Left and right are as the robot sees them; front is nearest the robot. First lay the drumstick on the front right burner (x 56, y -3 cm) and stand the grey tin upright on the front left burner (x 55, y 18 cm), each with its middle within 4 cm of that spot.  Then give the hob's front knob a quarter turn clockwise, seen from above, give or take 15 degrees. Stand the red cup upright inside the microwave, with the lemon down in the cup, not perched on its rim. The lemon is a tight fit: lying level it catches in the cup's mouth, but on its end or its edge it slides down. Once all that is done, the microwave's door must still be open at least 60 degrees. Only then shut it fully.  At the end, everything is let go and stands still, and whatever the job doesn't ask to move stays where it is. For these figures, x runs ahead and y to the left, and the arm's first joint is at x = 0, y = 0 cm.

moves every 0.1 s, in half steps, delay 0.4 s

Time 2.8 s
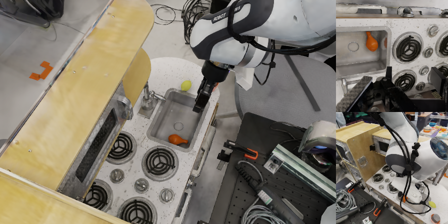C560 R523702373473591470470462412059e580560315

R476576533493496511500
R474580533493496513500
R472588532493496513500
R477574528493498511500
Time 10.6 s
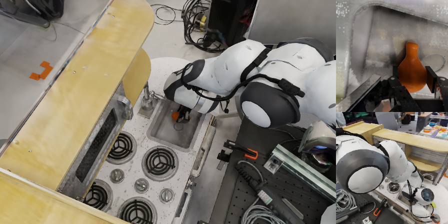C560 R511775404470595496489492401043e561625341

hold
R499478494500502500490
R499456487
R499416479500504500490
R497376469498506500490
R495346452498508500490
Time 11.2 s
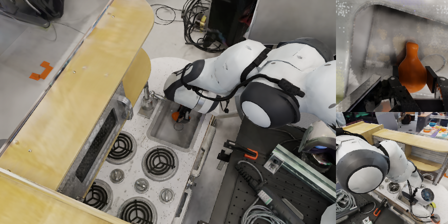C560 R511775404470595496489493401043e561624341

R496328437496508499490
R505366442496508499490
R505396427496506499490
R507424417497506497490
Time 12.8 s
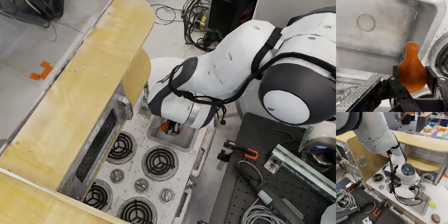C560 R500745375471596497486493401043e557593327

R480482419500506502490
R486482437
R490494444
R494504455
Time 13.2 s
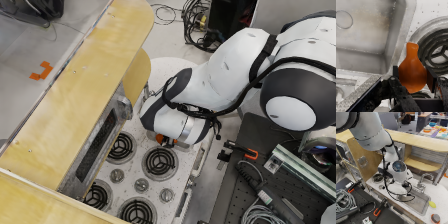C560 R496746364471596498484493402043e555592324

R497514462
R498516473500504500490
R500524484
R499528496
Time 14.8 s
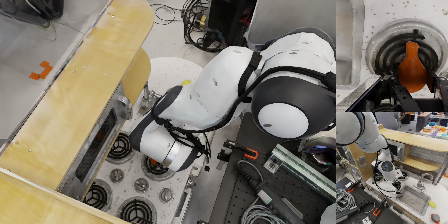C560 R492753348471596498483493402042e552599324

R499502504
hold
hold
hold
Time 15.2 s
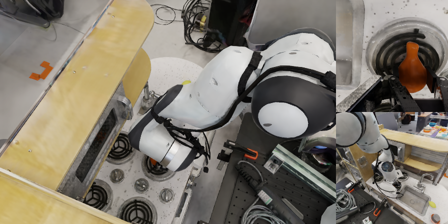C560 R491753348470596498482493402042e552599324

hold
hold
R500500500500500500518
R500500500500500500518
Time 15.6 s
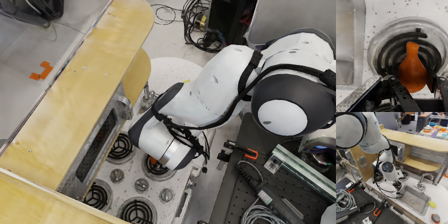C560 R491753349470595499481492402042e552600325

R500500500500500500518
R500500500500500500511
hold
hold
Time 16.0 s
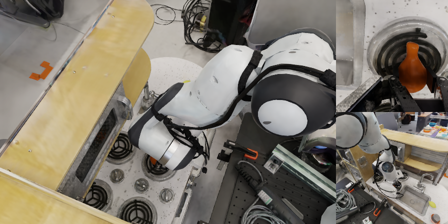C560 R491753349470595499481492402045e552600325

hold
hold
hold
hold
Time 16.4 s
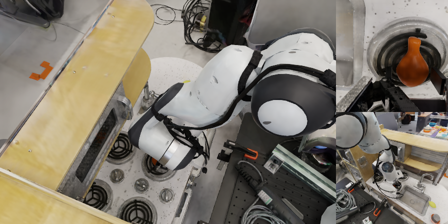C560 R491754349470595498481492402060e552600325

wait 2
R507476497502512500500
R511452496502524500500
R521410499504532501500
R528372504504534501500
R548362534506536501512
R573364558506536501512e556378470
R585402575504536501509
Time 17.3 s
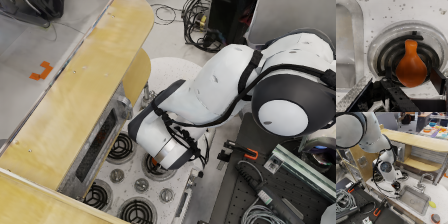C560 R493752348470596501473493404060e553598324

R586438580502532500500
R581468576500530502500
R560484553497522503500
R552490551497522503500
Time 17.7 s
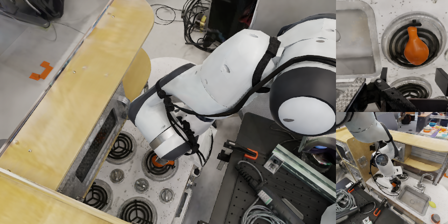C560 R497737354471595510457496410072e556588321

R545488556497522505500
R548488567499526506500
R538488556499520506500e515486506
R539490562499522506500
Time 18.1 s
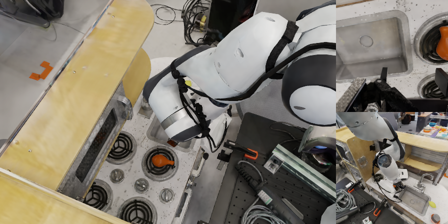C560 R508733366474595516445499416071e560583322

R536490564499522506500
R540492573499524506500
R532492563499518506500e515496516
R537494570501518504500e516500518
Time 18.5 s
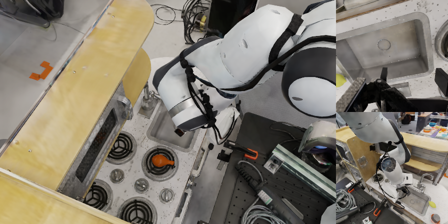C560 R515733375476595519437500423071e562583325

R539498571501520504500
R540502573501522504500
R531504563499518504500
R535506570499518504500
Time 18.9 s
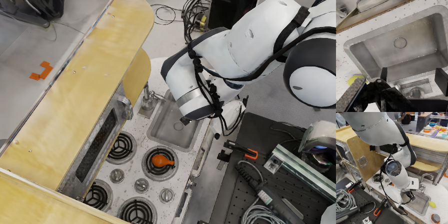C560 R521732385478595522429499430071e564583328

R540508575500522502500e529518542
R546506583501524502500e531520544
R534506564502520500500
R534506564502520500500
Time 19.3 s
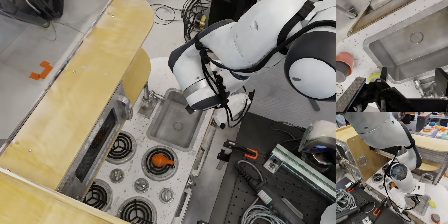C560 R527732394479594525422499437071e567584332

R535506568502522500500
R538506575502524500500
R532506563500520500500
R528508554500516502500
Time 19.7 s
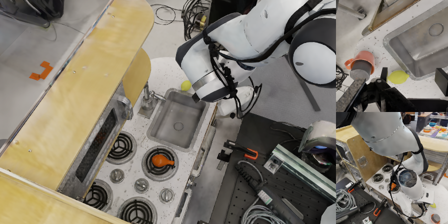C560 R534732405481594528417499445071e571586337

R520508538498514501500
R515506532498512501500e485510494
R515506534498510501500
R512506527498508501500
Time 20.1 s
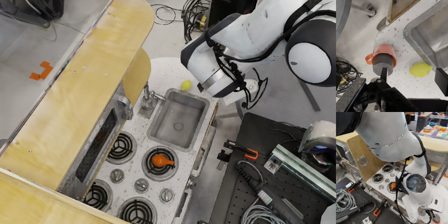C560 R540732416484593532411501454071e571588339

R507506522497508503500
R506506518495506503500
R504506517495506503500
R505506515496504501500
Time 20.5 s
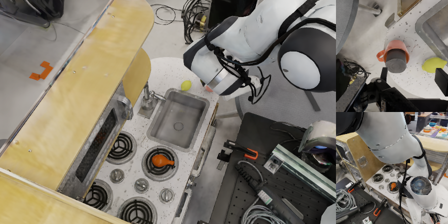C560 R544733421486593534408501460071e569589338

R505508515496504501500
R502508509
R499508504
R498506501
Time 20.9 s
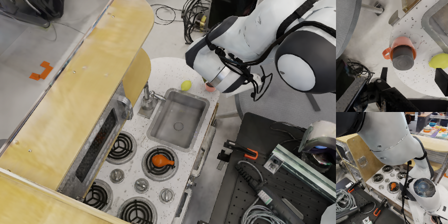C560 R546733425487593534407501463071e568590338

R496506499
R496504499
R497504497
hold
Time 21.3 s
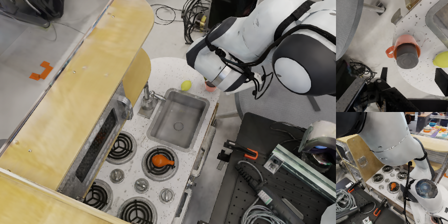C560 R547733426488593535406501465071e568591338

hold
hold
hold
hold
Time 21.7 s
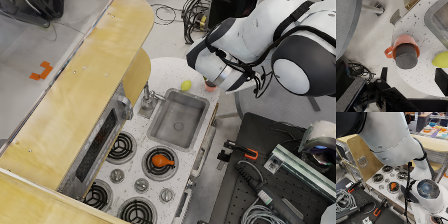C560 R546733426487593533407500464071e567592338

hold
R501516504
R499532512
R496548518
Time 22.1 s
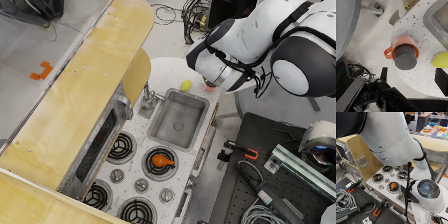C560 R546734426487594533406500465071e567592338

R492554525
R491554529
R492540525
R492532525
R491526522
R489522522
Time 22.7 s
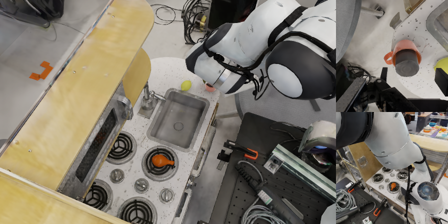C560 R546739427488594532407500464071e566596339

R489522520
R490524518
R492524517
R492522517
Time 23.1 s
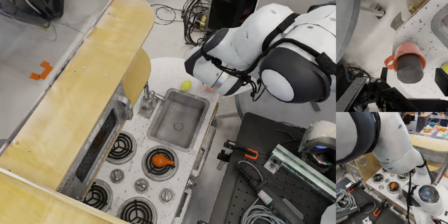C560 R546744428488594532407501464071e565601341

R494516515
R495512513
R495506511
R493504511
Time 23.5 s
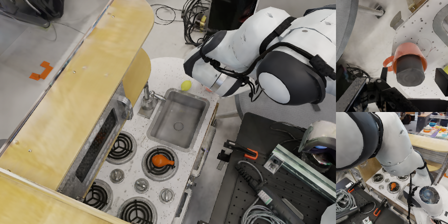C560 R545746430488594532407501464071e565604341

R494504509
R494504509
R496504507
R497504503
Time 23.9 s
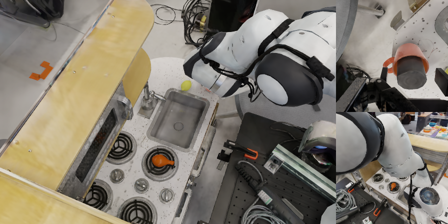C560 R545748430488594533407501464071e565605342

hold
hold
hold
hold
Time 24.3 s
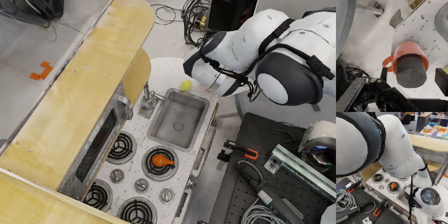C560 R545748431487594533406500465071e565606342

hold
hold
R504498501
R504498501502500499460
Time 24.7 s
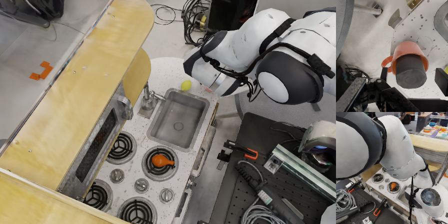C560 R544748431487594532406499465071e566606343

R504498501502500499460
R504498501502500499460
R502498500502502500460
R502498499500502500460
R500500498500502500461
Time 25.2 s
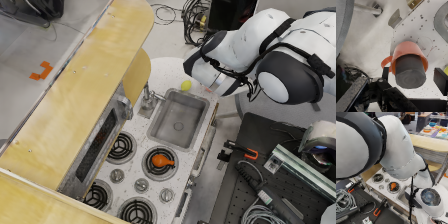C560 R544748431487594532407499464063e566606343

R500500498500502500462
R500500498500502500462
R500500498500502500462
hold
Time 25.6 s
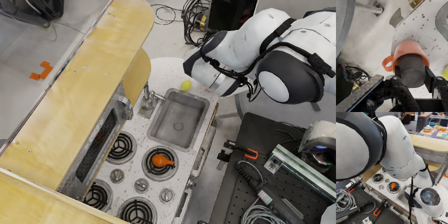C560 R544748432487593533407500464037e566606343

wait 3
R501480496
R500460492
R501440488
R500422484
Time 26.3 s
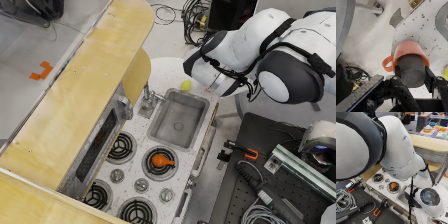C560 R545748432487593533406500465037e566606343

R499406477498490501490
R499398471495480503490
R495390458493464503490
R492384447493452503490
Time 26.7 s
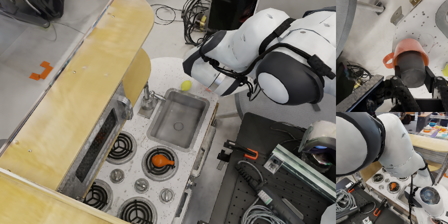C560 R545745432488593535406501465037e565604342

R478404425491446502490
R467424406491442504490
R469450413491452502490
R467470406493452503490
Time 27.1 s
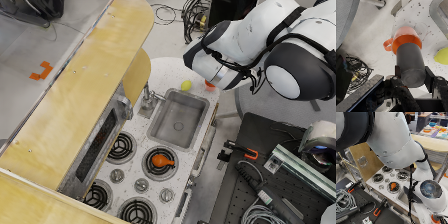C560 R544734431486592535409503458037e567595339

R465482405493452503490
R472486419495458503490
R471484421498458501490
R467482420500456502490
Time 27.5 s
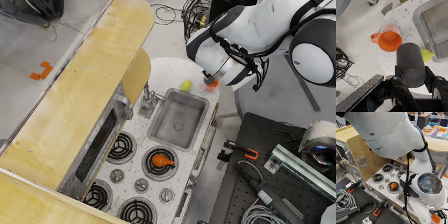C560 R539725422479593530421502438037e572583336

R471480432500462502490e537468500
R467480429500460502490e535470498
R468480425501456502490
R476480437501460502490
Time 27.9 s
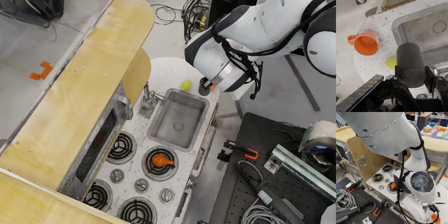C560 R533726410473594522436500423037e576580336

R475480432502458500490
R472482428502456500490
R474482436502460500490
R469482429501456502490
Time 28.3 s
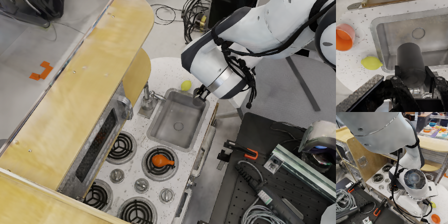C560 R527726399469594516451499413037e578578337

R466482424500454502490
R474482436500460502490
R469482429500456502490
R465482422500452502490
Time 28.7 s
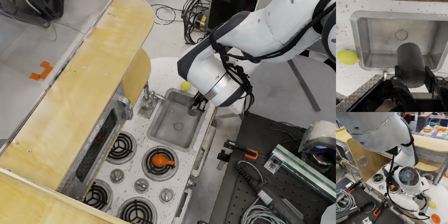C560 R522727389467594511468499405037e579577336

R469482431500456502490
R466482424500454502490
R463482420498452501490
R469482429497458503490
